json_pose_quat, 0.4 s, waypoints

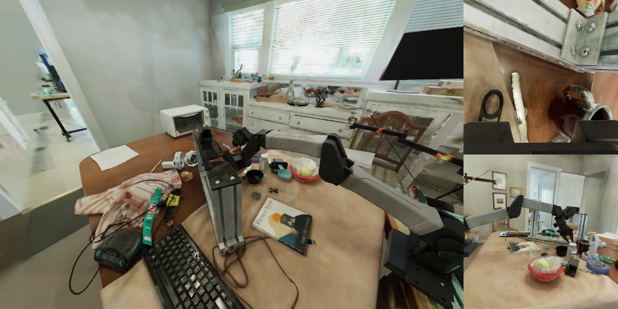R 650 61 66, 54 15 -83, 84 -11 53, 20. Camera 207 509 516, 64 -58 -51, -67 -74 -1
{"arm": {"position": [0.650, 0.061, 0.066], "rotation": [0.136, 0.698, 0.653, 0.259], "gripper": 0.020}}

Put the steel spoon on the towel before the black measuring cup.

{"arm": {"position": [0.641, 0.062, 0.014], "rotation": [0.115, 0.705, 0.662, 0.228]}}
